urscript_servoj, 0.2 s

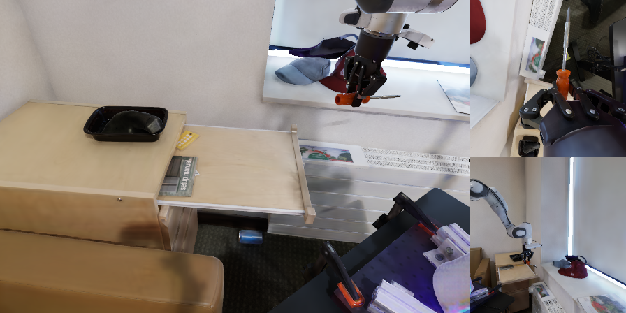R joints -20 5 -5 -143 3 148 -97, 432 -199 160, 2 0 -100, -93 37 -2, 30. Camera 78 429 480, 62 -46 -64, -56 -83 6
servoj([-0.3415, 0.0908, -0.0891, -2.4893, 0.0450, 2.5803, -1.6985])
rq_move(165)

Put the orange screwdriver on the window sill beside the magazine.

servoj([-0.4232, 0.2688, -0.1470, -2.2674, 0.0801, 2.5175, -1.7304])
rq_move(255)
